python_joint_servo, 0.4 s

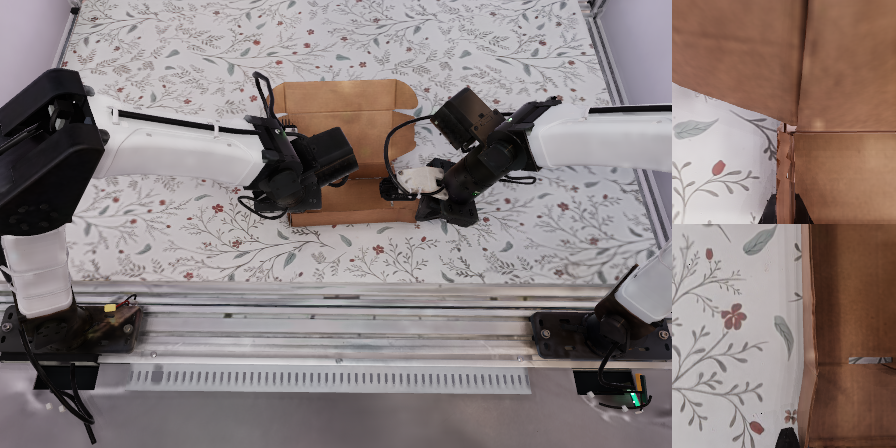R joints 43 95 50 -31 -21 -47, 190 -138 42, -6 42 -91, 100 6 -4, 0. L joints -63 114 73 -41 -22 -66, 230 82 36, 41 3 -91, 6 -100 -1, 8. Camera -179 13 750, 45 -1 -90, 1 -100 2
right.servo_j([0.752, 1.663, 0.878, -0.533, -0.360, -0.826])
right.gripper.move(0.000)
left.servo_j([-1.101, 1.984, 1.277, -0.707, -0.381, -1.147])
left.gripper.move(0.008)

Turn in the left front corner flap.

right.servo_j([0.725, 1.747, 0.984, -0.541, -0.356, -0.865])
left.gripper.move(0.006)
